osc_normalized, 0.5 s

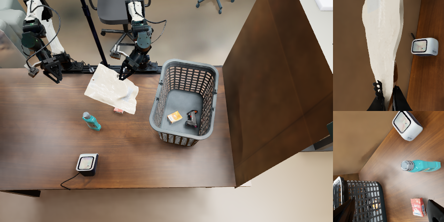R 310 -119 335, 71 45 -54, -27 -53 -80, 74. L 359 203 411, 73 -59 -34, -53 -19 -82, 9. Camera 919 392 1192, -45 1 -89, 0 100 1

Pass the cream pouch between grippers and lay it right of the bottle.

[0.050, 0.109, 0.106, 0.219, 0.190, 0.008, -0.42, 0.045, -0.316, -0.183, -0.056, 0.016, -0.248, 1.00]
